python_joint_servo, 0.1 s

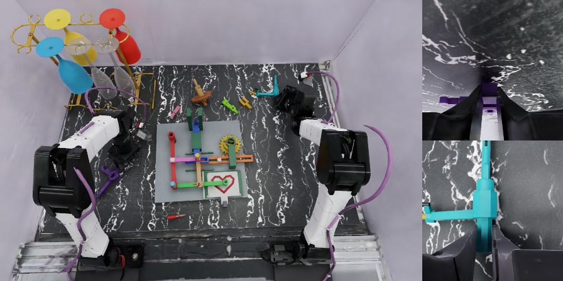R joints -4 131 77 25 -9 21, 582 -305 24, 87 10 -48, -10 -92 -37, 16. L joints -6 121 81 -63 -7 27, 299 312 15, -21 14 -97, -55 -84 0, 16. Camera 73 -3 839, 37 -2 -93, -2 -100 1
right.servo_j([-0.072, 2.281, 1.339, 0.443, -0.158, 0.365])
right.gripper.move(0.016)
left.servo_j([-0.103, 2.106, 1.406, -1.094, -0.123, 0.467])
left.gripper.move(0.016)

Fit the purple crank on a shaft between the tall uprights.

right.servo_j([-0.073, 2.261, 1.343, 0.426, -0.159, 0.365])
right.gripper.move(0.000)
left.servo_j([-0.103, 2.091, 1.414, -1.117, -0.123, 0.468])
left.gripper.move(0.000)
